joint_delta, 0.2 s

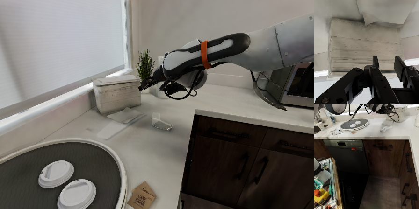R joints 4 49 24 -72 13 166 -32, 859 329 173, 60 49 -63, -57 82 9, 30. Camera 156 545 432, 83 -35 -43, -37 -93 4

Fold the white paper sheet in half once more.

R500489497484502505505499
